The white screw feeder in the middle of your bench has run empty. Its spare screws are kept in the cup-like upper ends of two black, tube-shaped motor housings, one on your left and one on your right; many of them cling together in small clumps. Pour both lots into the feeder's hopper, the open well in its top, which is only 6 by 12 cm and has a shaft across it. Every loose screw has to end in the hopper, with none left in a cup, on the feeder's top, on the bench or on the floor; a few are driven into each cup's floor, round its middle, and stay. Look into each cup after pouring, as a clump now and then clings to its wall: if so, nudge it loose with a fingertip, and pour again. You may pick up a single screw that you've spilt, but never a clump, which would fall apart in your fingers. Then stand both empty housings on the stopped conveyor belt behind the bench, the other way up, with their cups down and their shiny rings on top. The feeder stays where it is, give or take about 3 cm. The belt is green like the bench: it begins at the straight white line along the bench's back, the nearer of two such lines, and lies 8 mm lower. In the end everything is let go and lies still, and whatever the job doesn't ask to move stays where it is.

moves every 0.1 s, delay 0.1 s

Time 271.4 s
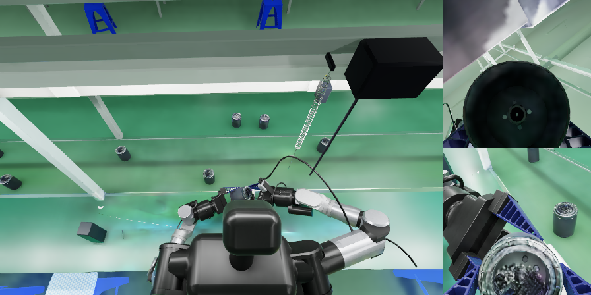C557 R520776363411537528535514593072e628719304 L520780364592492538463451579069e435778277

R500501500500500500479
R500501500500500500479
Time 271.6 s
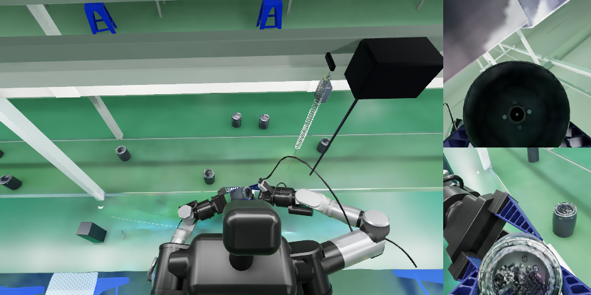C557 R520776363411537528535514593069e628719304 L520781364592492538463451579069e435778277

R500501500500500500479
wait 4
R500500500 L500499500500500500525
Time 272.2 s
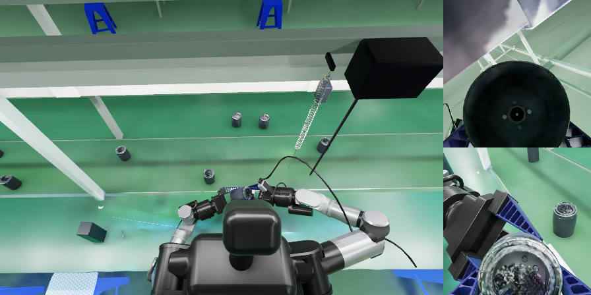C557 R520776363411537528535514593069e628719304 L520781364592492538463451579069e435778277

L500499500500500500525
R504498501499499502490 L500500500500500500518
